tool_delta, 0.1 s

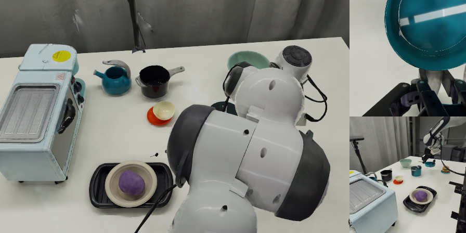R 289 828 686, 3 96 28, -99 -1 12, 27. Camera 938, -1 77 63, 100 1 0

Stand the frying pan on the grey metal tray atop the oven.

R501544467501500499473
